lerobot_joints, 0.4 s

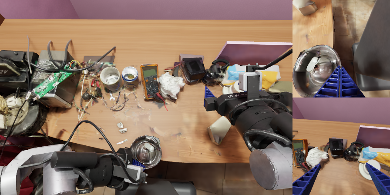R joints 23 -12 8 -135 -12 48 -93, 346 -211 191, 81 14 -56, 16 -99 -1, 103. L joints -12 55 -73 -114 41 21 130, 96 35 53, 0 -71 -71, -99 9 -9, 4. Camera 133 4 703, 32 4 -95, 3 -100 -3
{"right_j1.pos": 23.4, "right_j2.pos": -12.5, "right_j3.pos": 7.9, "right_j4.pos": -135.2, "right_j5.pos": -12.2, "right_j6.pos": 47.8, "right_j7.pos": -93.2, "right_grip.pos": 100, "left_j1.pos": -12.4, "left_j2.pos": 55.1, "left_j3.pos": -72.7, "left_j4.pos": -114.1, "left_j5.pos": 41.4, "left_j6.pos": 21.5, "left_j7.pos": 129.9, "left_grip.pos": 4}

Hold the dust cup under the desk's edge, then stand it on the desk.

{"right_j1.pos": 23.4, "right_j2.pos": -12.5, "right_j3.pos": 7.9, "right_j4.pos": -135.2, "right_j5.pos": -12.2, "right_j6.pos": 47.8, "right_j7.pos": -93.2, "right_grip.pos": 100, "left_j1.pos": -17.2, "left_j2.pos": 59.5, "left_j3.pos": -79.0, "left_j4.pos": -114.1, "left_j5.pos": 47.9, "left_j6.pos": 17.2, "left_j7.pos": 134.5, "left_grip.pos": 0}
